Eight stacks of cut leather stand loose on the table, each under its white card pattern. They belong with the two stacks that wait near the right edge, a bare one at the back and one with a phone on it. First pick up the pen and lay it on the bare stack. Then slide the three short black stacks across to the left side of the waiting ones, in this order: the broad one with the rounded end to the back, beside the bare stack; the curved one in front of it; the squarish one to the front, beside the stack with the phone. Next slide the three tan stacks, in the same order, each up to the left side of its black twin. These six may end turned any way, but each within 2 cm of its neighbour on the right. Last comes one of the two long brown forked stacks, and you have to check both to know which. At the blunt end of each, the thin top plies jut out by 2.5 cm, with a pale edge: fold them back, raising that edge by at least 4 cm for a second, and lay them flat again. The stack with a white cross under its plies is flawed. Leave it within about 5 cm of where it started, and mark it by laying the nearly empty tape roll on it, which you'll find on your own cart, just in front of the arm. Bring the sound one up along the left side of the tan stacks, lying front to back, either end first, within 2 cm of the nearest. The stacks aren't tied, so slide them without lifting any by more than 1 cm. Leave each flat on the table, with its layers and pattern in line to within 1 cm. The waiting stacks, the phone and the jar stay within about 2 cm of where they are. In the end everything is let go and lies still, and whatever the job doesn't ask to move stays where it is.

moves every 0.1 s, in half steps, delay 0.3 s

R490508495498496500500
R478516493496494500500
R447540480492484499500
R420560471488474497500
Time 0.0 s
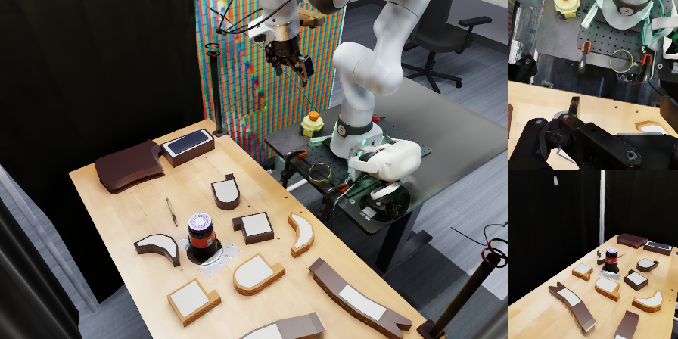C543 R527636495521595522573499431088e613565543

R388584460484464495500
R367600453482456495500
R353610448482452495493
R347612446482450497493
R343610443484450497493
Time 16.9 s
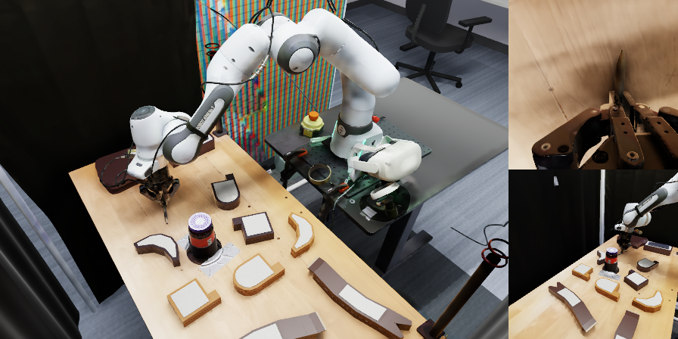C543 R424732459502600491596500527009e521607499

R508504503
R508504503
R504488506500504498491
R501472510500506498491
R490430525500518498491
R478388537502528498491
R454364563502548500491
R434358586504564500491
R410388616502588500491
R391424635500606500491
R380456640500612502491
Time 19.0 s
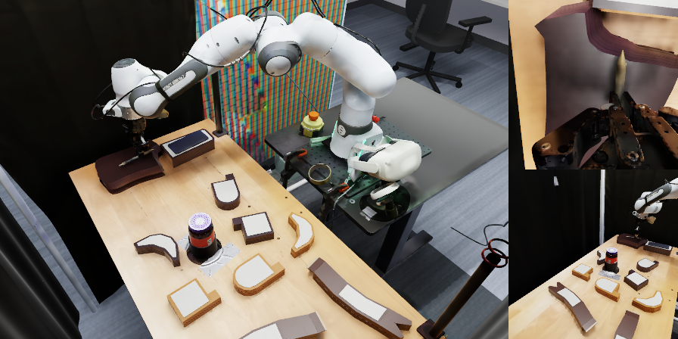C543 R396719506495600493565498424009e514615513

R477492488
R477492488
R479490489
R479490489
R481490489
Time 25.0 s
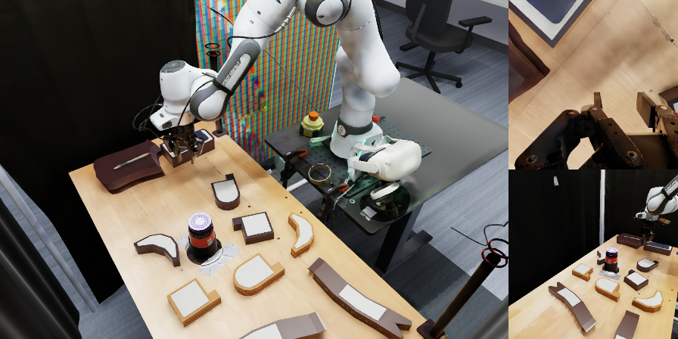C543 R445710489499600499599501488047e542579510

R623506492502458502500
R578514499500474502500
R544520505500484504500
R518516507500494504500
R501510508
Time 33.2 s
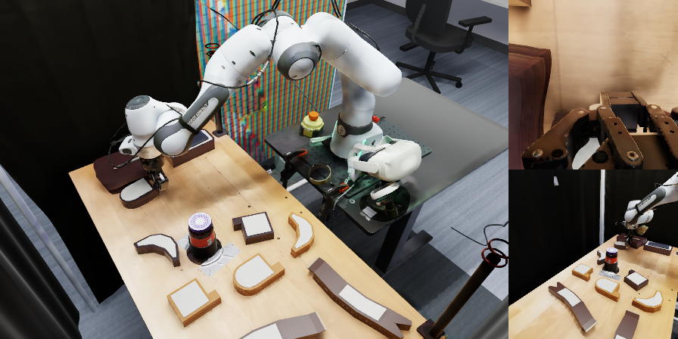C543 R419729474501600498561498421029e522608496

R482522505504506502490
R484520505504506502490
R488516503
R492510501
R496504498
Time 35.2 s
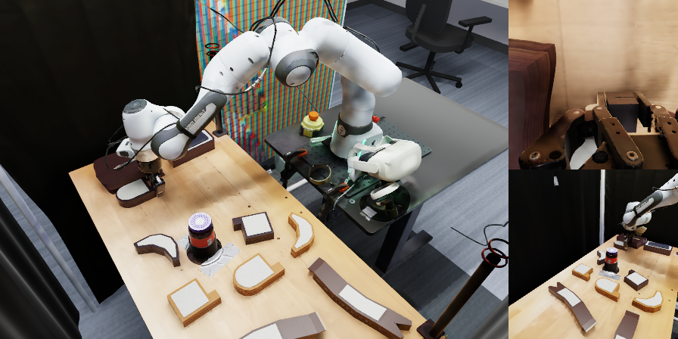C543 R416732474501600500559500419041e521612495

R504498504
R504498502
hold
hold
hold
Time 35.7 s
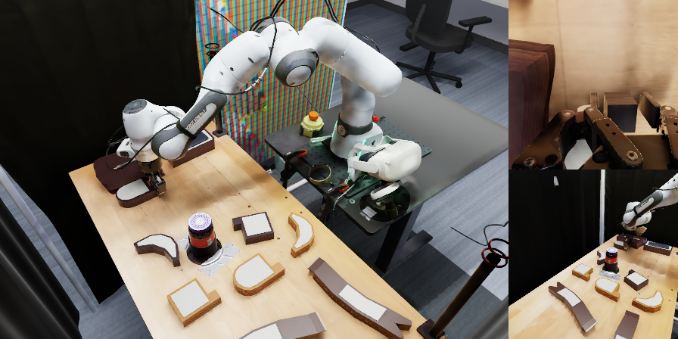C543 R416731474501600500558500419051e521612495

hold
R500486500
R500472500
R504434500
R508402503
R519396485502510498500
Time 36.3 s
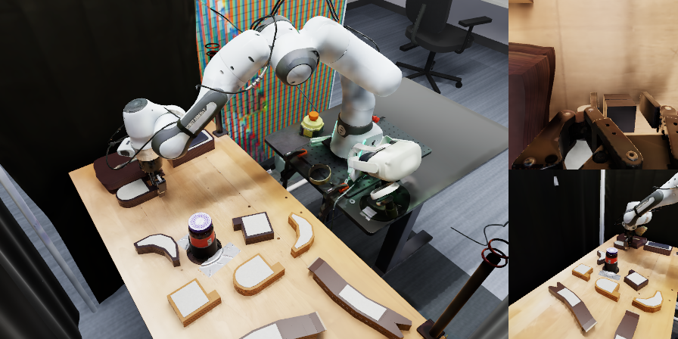C543 R417731475501600500558500419051e521611495

R526402468502520496500
R537434424502542496508
R541464391504558498508
R546490357504574498512
R547502335504582498506
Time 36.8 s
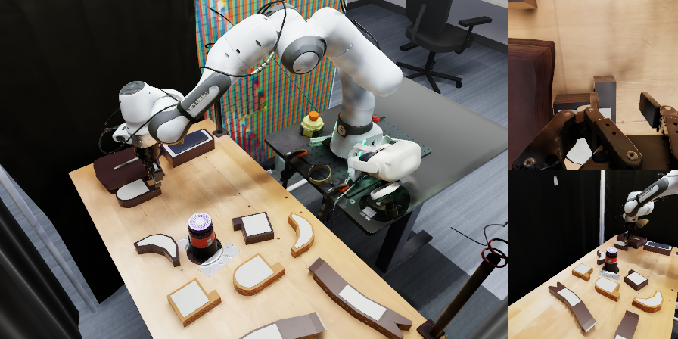C543 R418715471500600498554498416051e526603495

R542504326504588498511
R530506328504590498506
R516512345504582498509
R507520360504574498500
R497540394502558500506
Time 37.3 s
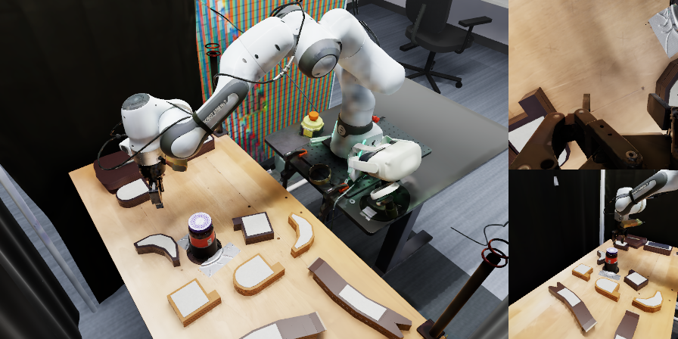C543 R429710443501600498510498401069e532602485

R491556419502546500500
R485562453502530500500
R482558477504518500500
R481542489504510500500
R480526493
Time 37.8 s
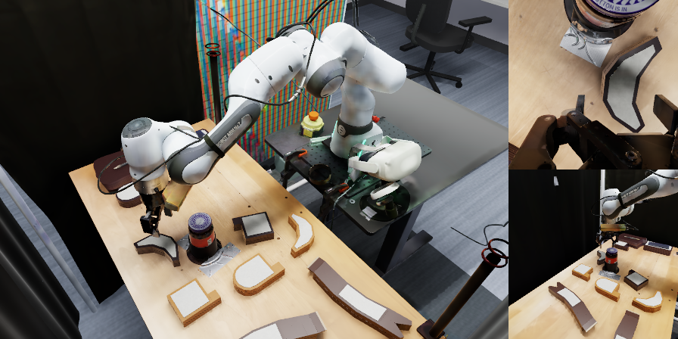C543 R434713420501600498472498404077e534610477

R483514491
R487510491
R489510491
R489508491
R487504491
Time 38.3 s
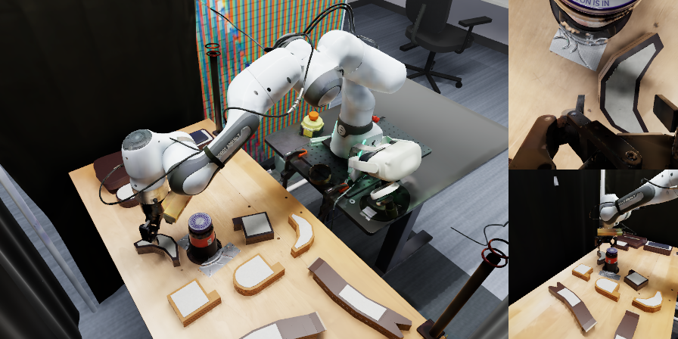C543 R433718419501600500467500406077e533616475

R489498491
R492492493
R496490496
R500492498
R502496500
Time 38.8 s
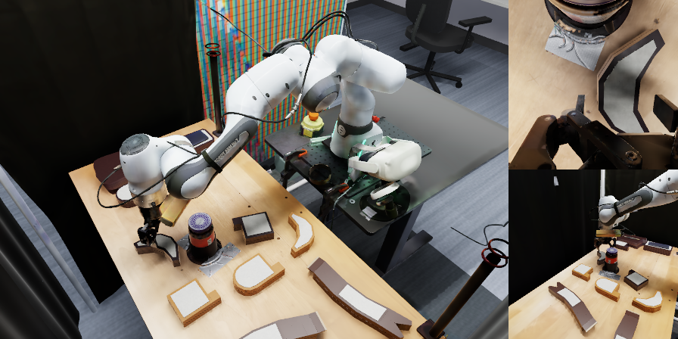C543 R432720418501600500466501406077e532619475

hold
R504500502
R504500502
R504500502
R504500502
R504500502
R504500502
R504500502
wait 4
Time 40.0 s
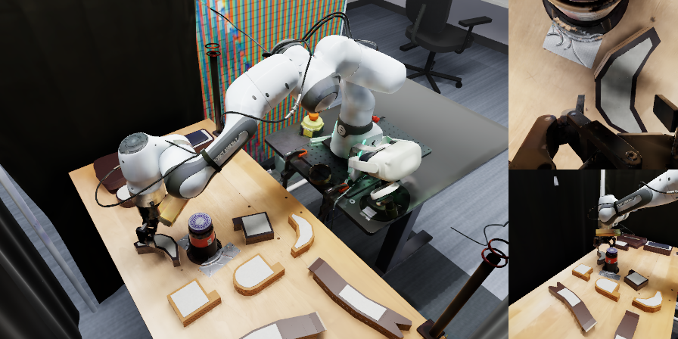C543 R432719418501600500466500406077e532619475

R502496498
R502512498
R502530498
R504554496498498500500
R502572494
R497574492
R492570493
R488548493
R487530491
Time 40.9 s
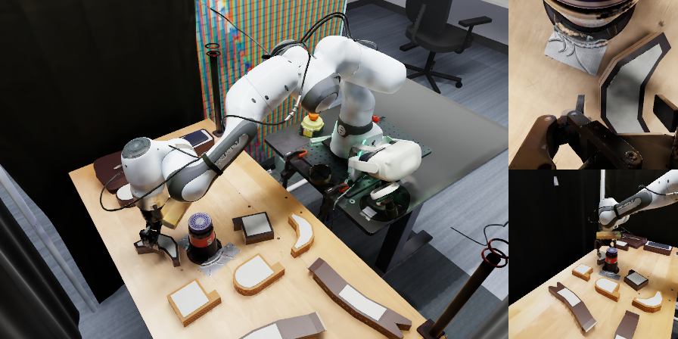C543 R434724419502600500465501406077e532620474

R485516491
R485510489496496504500
R485510489
R485510489
R487510491
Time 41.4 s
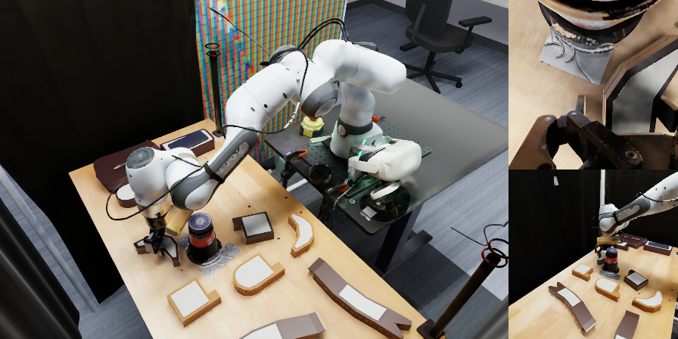C543 R434730419502600501465501406077e531623474

R488510493
R492508495
R494504498
hold
hold
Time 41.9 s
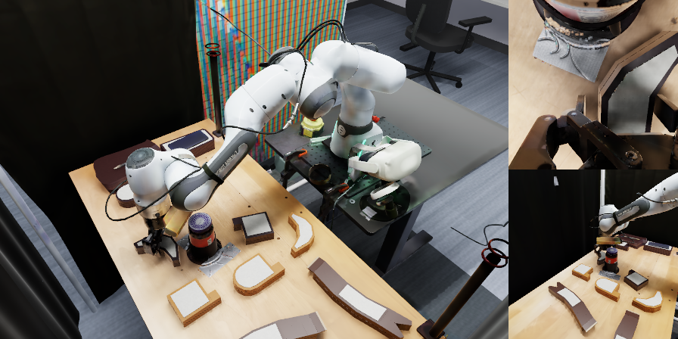C543 R433731418501600499466499406077e531624474

hold
hold
R504498502
R504498502
R504498502
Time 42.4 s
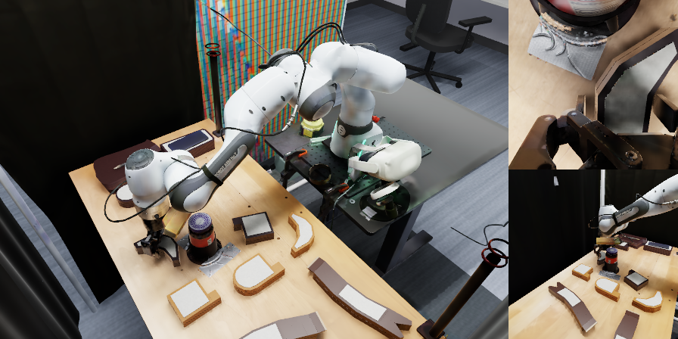C543 R432732417500600499467499406077e530626474

R504498502
R504498502
R504498502
R504500502502500498460
R504498502502500498460
R504498502502500498460
R502498502502500498460
R502498502502500500460
R500498502500500500460
R500498502500500500460
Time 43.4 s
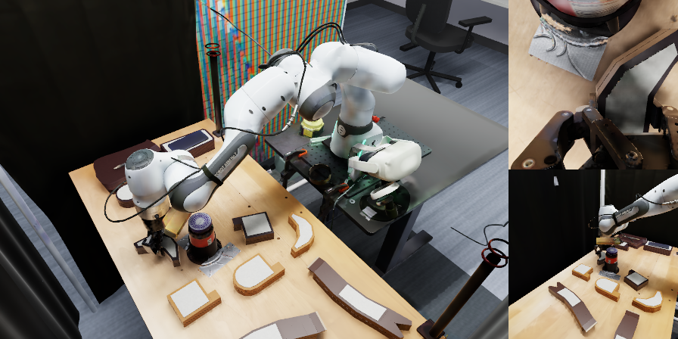C543 R432732418501600499467499406053e530626474

R500498502500500500460
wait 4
R499492508500506500490
R497486514500514500490
R496482528500526500490
R495482538500538500490
R499482550500552500490
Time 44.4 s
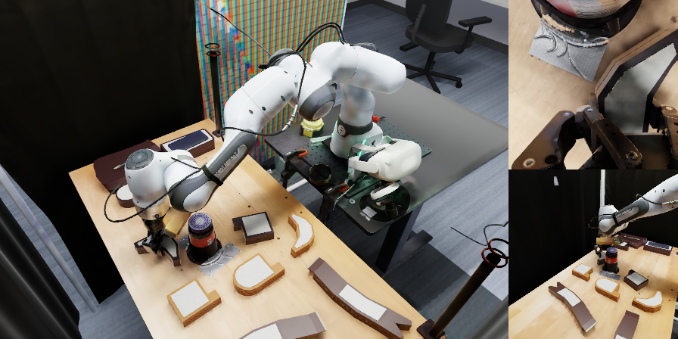C543 R432732418501600499467499406052e530625474

R500484558500560500490
R509486575500574500490
R518488585500582502490
R533490598500590502490
R547490607500594502490
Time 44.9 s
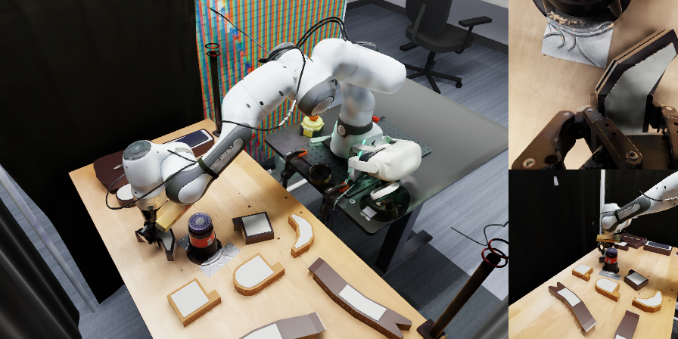C543 R430730425502600499444500417052e530621475

R558490616500594502490
R564490625500592502490
R560492628500584504490
R551492632500576504490
R539494633500566504490
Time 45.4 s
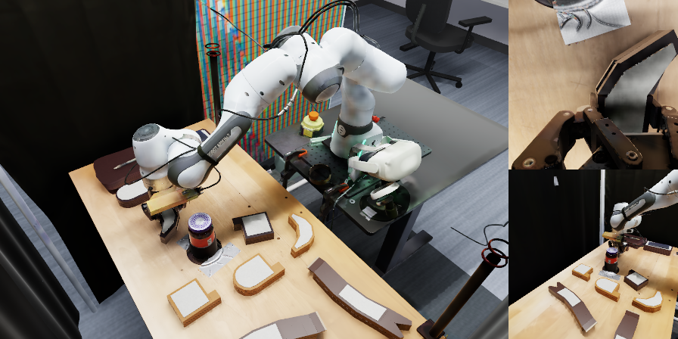C543 R434730444502600499410501457052e534611477

R527494634498558504490
R514494623498550504490
R504494615498544504490
R498492594498536504490
R493492578498530504490
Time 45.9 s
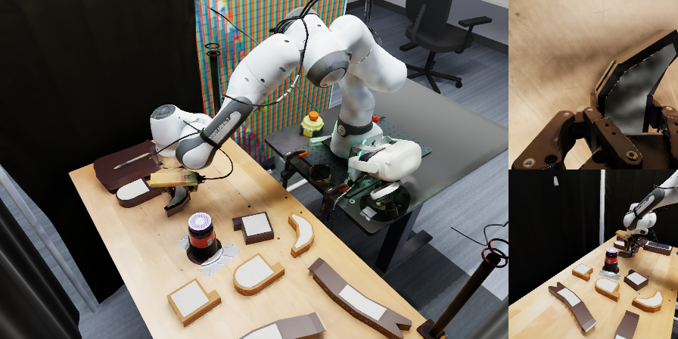C543 R439730468501600500400501498052e537602480

R492492560498526504490
R493494548498522506490
R494494536500518506490
R494494530500516506490
R497500518500512504490
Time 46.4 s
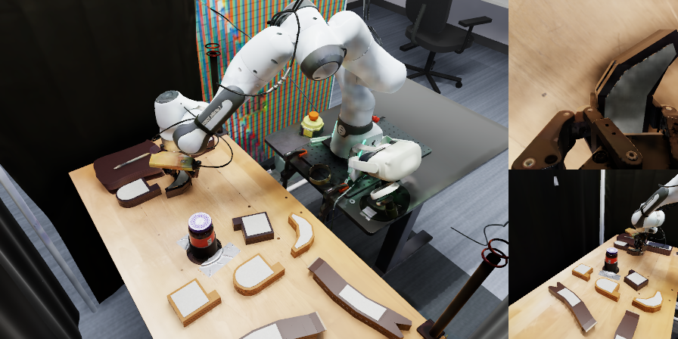C543 R438730485502600500401502516052e535599484

R497506510500510504490
R498506506500508504490
R496506504500506504490
R496506504500506506490
R496506504500506506490
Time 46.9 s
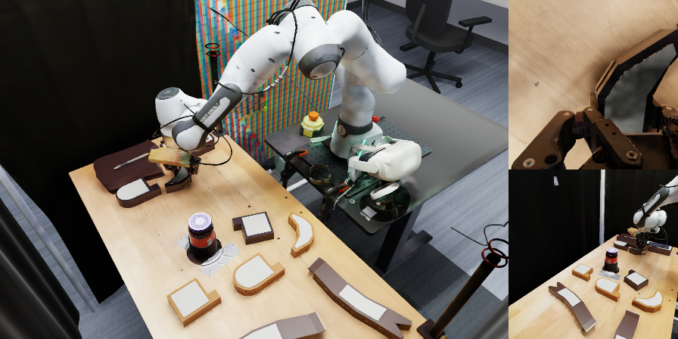C543 R438731489502600500402502521052e535599485

R496506504500506506490
R496504502500506504490
R498504500
hold
hold
hold
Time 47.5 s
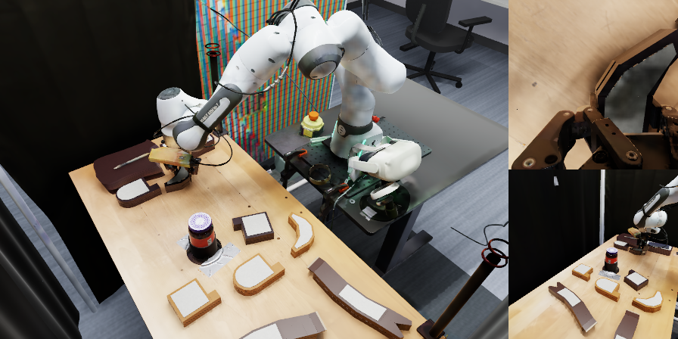C543 R438731490501600500403501523052e535599485

hold
hold
R500494500498498500522
R500490500498498500522
R500490500498498500522
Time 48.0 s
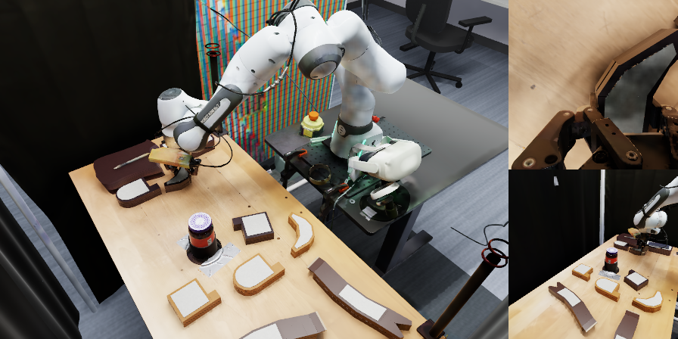C543 R438731490500600500403500524052e535599485

R500490500498498500515
R500476498498498500505
R500464498
R504428498500496500500
R510396499500494498500
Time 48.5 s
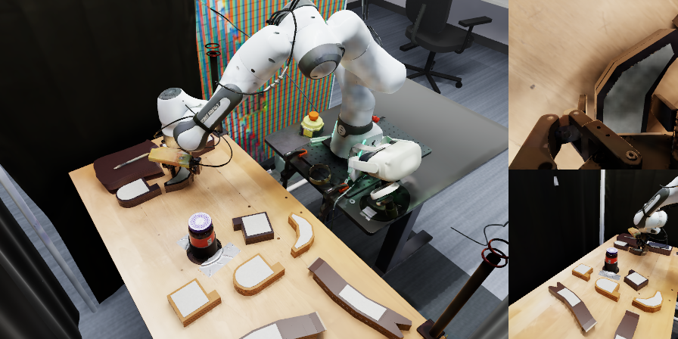C543 R437731490499600499403500525074e535598485

R531378486502474496500
R552370469504456496500
R582382441504426496495
R605398423504402494495
R620422412504384494493
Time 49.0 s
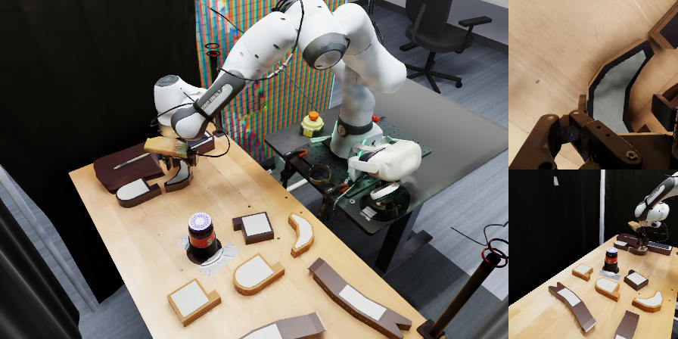C543 R435718488497600498402498519074e539592488

R624440410504376494500
R624462408504372496495
R622478410504372496500
R616494412504372498495
R610508413504370500500
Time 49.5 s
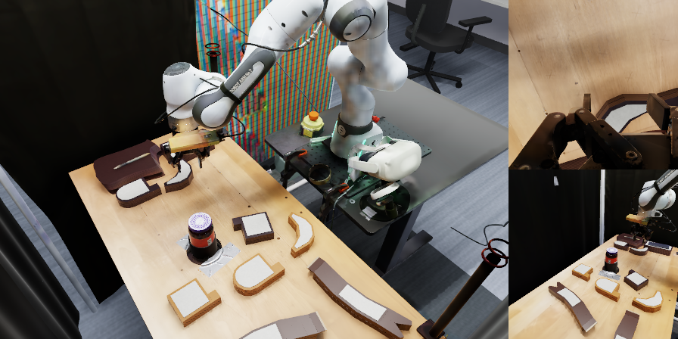C543 R450702470499600498409498459065e552579493

R604524415504370502494
R602538417504372502500
R589552428504384502495
R578560437506394502500
R557568458506416502500
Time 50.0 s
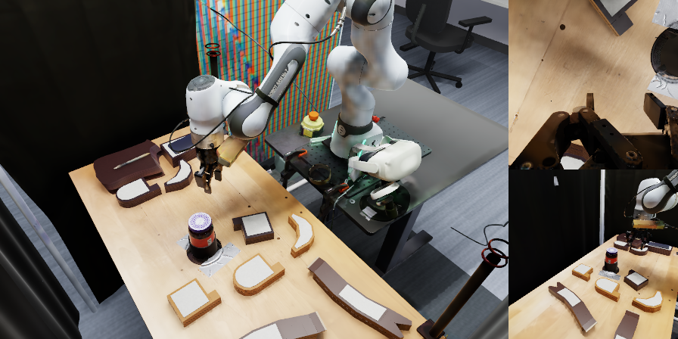C543 R471701449501600497465498406058e560573496

R536576472506436502500
R515572491508458503500
R500566504508476503500
R491546509506486502500
R489530509504490500500
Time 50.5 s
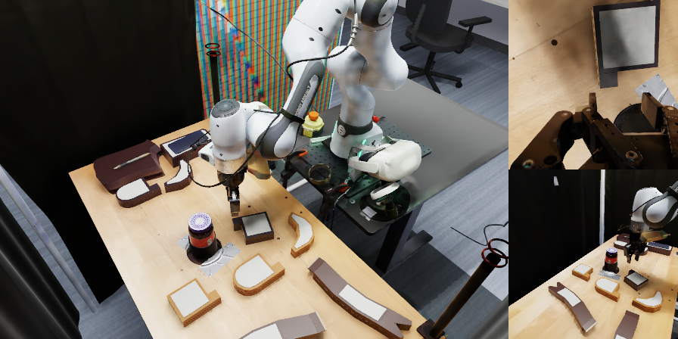C543 R485711436502600497519497402054e561574492

R489518509504492500500
R492512505502494500500
R492512505502494500500
R494512504504494500500
R494512504
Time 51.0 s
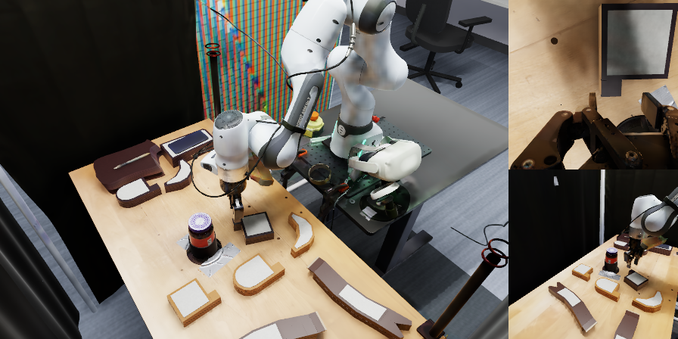C543 R485716437501600499525498403054e559577489

R494510502
R494508502
R494502500
R496500502
R498498502
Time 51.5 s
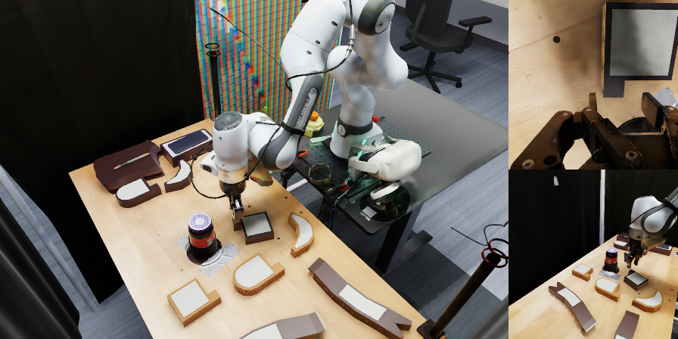C543 R485717437501600499527499404054e559577489

R500496504
R500496504
R500498504
R502498504
R502498502
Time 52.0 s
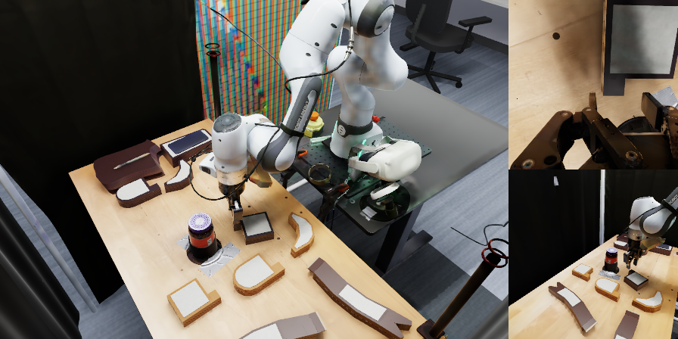C543 R484718437501600500528500404054e558578488

R502498502
R504498502
R504498500
R504498500
R504498500
R502498500
hold
R502514498
R502530498
R502554498
